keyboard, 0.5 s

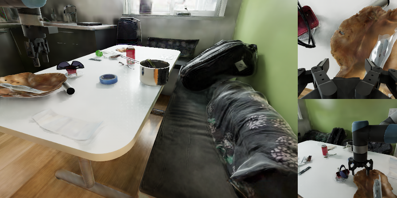R -494 211 674, -5 100 -6, 13 -5 -99, 72. Camera 330, 2 50 86, 100 -4 0

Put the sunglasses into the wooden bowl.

> d44 r17 w99 i3 q13 l2
